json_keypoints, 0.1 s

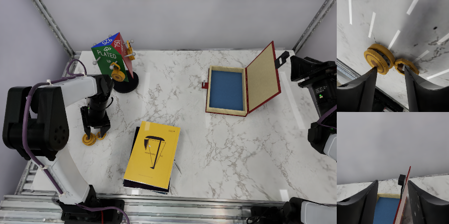R 417 -328 283, 96 13 27, 21 -93 -29, 47. L 264 363 23, -20 42 -88, 36 -81 -47, 43. Camera -3 24 704, 48 7 -87, 5 -100 -5
{"right": {"points": [302.1, -343.2, 250.8, 409.9, -296.8, 292.4, 423.7, -359.1, 272.9]}, "left": {"points": [288.9, 312.1, 129.0, 275.7, 337.4, 8.2, 253.0, 388.3, 37.8]}}

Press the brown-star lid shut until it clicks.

{"right": {"points": [302.0, -343.2, 250.8, 410.0, -297.3, 292.0, 423.4, -358.6, 272.9]}, "left": {"points": [294.6, 306.1, 118.4, 277.4, 338.7, 1.4, 258.4, 378.7, 26.4]}}
